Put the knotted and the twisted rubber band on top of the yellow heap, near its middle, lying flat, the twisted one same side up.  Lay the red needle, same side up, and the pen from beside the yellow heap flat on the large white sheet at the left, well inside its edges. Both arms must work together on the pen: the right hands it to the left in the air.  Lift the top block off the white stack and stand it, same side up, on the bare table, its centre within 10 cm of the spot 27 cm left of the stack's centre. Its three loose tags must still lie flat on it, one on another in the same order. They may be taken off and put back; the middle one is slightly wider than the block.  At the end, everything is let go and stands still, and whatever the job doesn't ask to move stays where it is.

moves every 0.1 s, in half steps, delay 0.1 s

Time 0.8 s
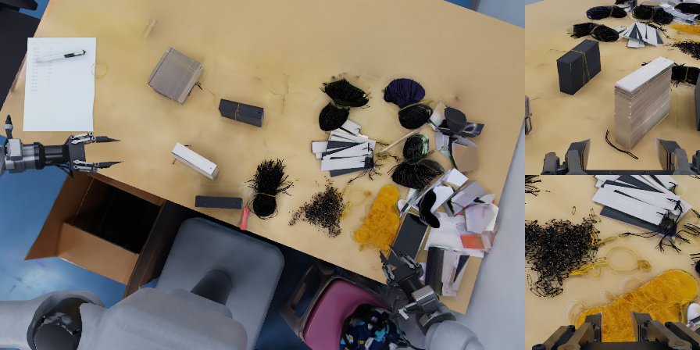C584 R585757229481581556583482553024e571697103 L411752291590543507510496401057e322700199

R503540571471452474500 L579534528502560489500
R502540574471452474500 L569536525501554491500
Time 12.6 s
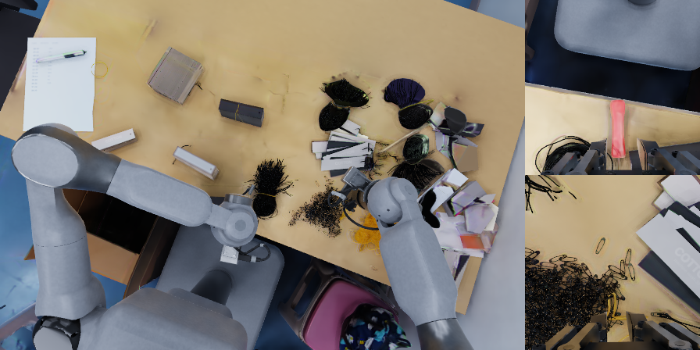C584 R563775264488599511560499580016e584662176 L489770246499600500402499519026e411662277

R494536502 L502550493
R494544500498496501500 L498564490499502503500
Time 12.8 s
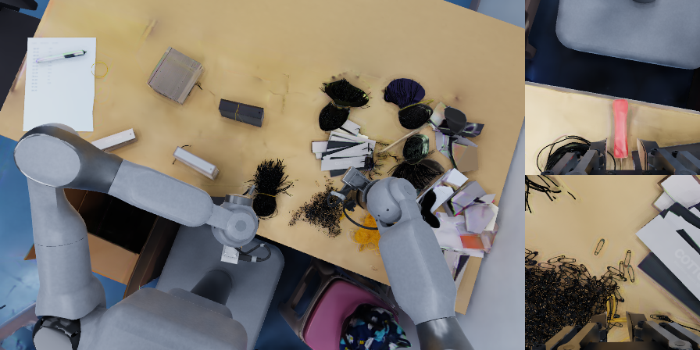C584 R562777265488599511559498581016e584662177 L490773246500600501402500519026e412663277

R494542500e488492532 L497562491
R497530503e487486528 L499544496
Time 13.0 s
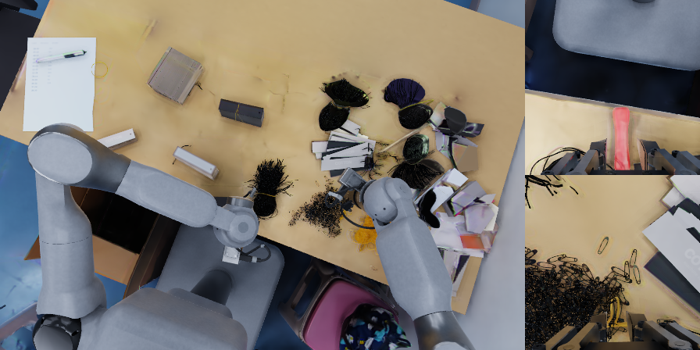C584 R561782265487599511558499582016e584663180 L490779245499600501402499520026e415666278

R502522499 L497530497
R501514502 L500516500e498526507
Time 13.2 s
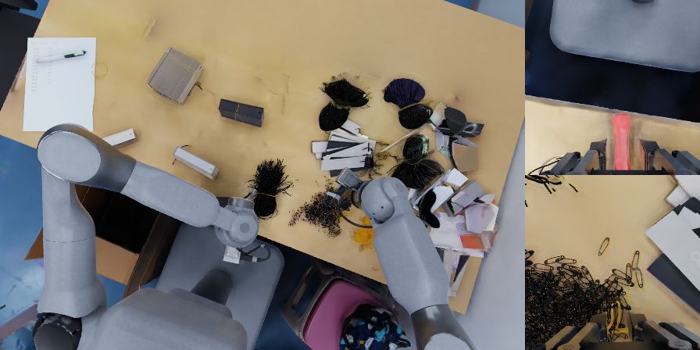C584 R561784265487599511557499582016e583662182 L489783245499600501402499520026e416669278

R498512501 L500512500e496526508
R499506503e490486512 L501504497
